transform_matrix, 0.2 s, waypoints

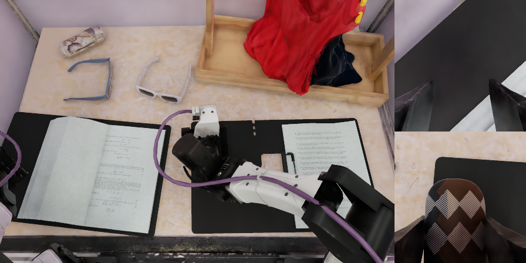R 322 -12 67, 82 7 -56, 9 -100 -1, 59. L 238 519 63, 60 53 -60, 66 -75 0, 59. Camera 3 -17 841, 41 3 -91, 1 -100 -3
right matrix: 0.560 0.085 0.824 0.322 0.042 -0.996 0.075 -0.012 0.827 -0.007 -0.562 0.067; gripper: 0.059
left matrix: 0.449 0.665 0.597 0.238 0.399 -0.747 0.532 0.519 0.799 -0.001 -0.601 0.063; gripper: 0.059

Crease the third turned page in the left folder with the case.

right matrix: 0.539 0.025 0.842 0.326 0.026 -1.000 0.013 -0.027 0.842 0.015 -0.539 0.048; gripper: 0.020
left gripper: 0.060
